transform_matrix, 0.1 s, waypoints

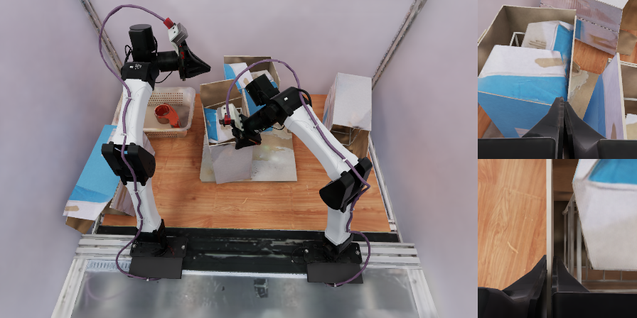R 266 30 287, -14 73 -67, 97 22 4, 3. L 484 133 411, 30 -95 -11, -95 -30 1, 0. Camera -175 -3 952, 51 3 -86, 3 -100 -2
right matrix: -0.181 0.974 -0.137 0.266 0.646 0.223 0.730 0.030 0.741 0.044 -0.670 0.287; gripper: 0.003
left matrix: 0.048 -0.953 0.301 0.484 -0.102 -0.304 -0.947 0.133 0.994 0.015 -0.111 0.411; gripper: 0.000

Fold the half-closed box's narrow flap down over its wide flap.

right matrix: -0.181 0.972 -0.150 0.264 0.645 0.232 0.728 0.030 0.742 0.035 -0.669 0.285; gripper: 0.000
left matrix: 0.011 -0.989 0.149 0.471 -0.091 -0.149 -0.985 0.112 0.996 -0.003 -0.091 0.356
